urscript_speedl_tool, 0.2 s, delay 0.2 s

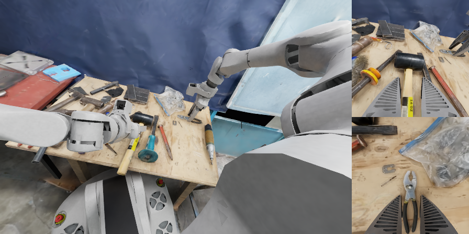R 216 555 610, -14 99 2, 13 0 99, 46. L -57 513 433, 23 70 67, 97 -21 -12, 55. Base. Head -27 47. Camera 578, 16 68 72, 97 -23 0

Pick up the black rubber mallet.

speedl(in_tool([0.008, 0.002, -0.041, 0.00, 0.00, 0.00]), a=5) # right
rq_move(155) # right
speedl(in_tool([-0.015, -0.013, 0.003, 0.02, -0.01, 0.01]), a=5) # left
rq_move(140) # left
set_base([0.000, 0.000, 0.00])
set_head([0.00, 0.00])
